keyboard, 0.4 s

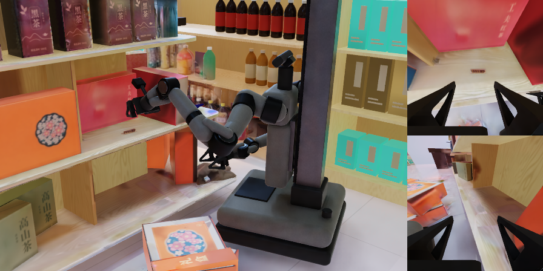R 12 835 1912, -86 19 -46, -47 1 88, 89. L -268 528 1715, -55 57 61, 75 1 66, 79. Base. Camera 1002, 0 34 94, 100 0 0

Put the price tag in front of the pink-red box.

L> d20 r11 s30 i3 j2 B 0 0 0.1
